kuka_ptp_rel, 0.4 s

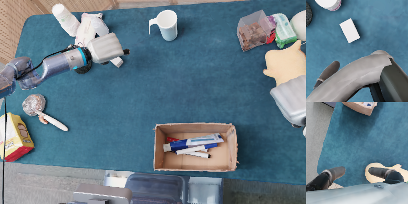R joints -22 -51 80 -114 -50 -10 -69, 333 -400 237, -9 -4 -99, 88 47 -10, 44, tips -14 94 121, -31 132 144, -34 76 91, -46 75 79, -60 76 58. L joints -70 -82 1 -53 111 39 -12, 532 132 119, 9 5 -99, 45 -89 -1, 59, tips 4 87 125, 19 142 140, 25 79 87, 42 76 78, 55 79 64. Camera 161 -191 859, 27 21 -94, 11 -98 -18

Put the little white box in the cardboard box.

R: GRIP(48.1)
L: PTP_REL {A1 1.82, A2 -4.70, A3 -2.59, A4 5.91, A5 -5.61, A6 -6.00, A7 0.08}
L: GRIP(59.1)
